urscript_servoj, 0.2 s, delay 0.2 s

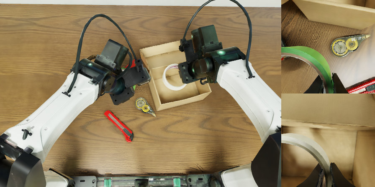R joints 13 97 72 -45 -2 -5, 371 -156 128, 32 10 -94, 32 -95 0, 9. L joints -27 95 68 -44 16 36, 304 44 129, 16 -38 -91, -92 -40 1, 11. Camera 67 30 786, 33 -4 -94, -1 -100 3
servoj([0.2272, 1.6919, 1.2580, -0.7871, -0.0330, -0.0878]) # right
rq_move(231) # right
servoj([-0.4780, 1.6503, 1.1920, -0.7758, 0.2720, 0.6318]) # left
rq_move(226) # left

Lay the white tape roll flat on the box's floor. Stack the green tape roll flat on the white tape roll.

servoj([0.2286, 1.7882, 1.1306, -0.6100, -0.0327, -0.0857]) # right
rq_move(255) # right
rq_move(255) # left
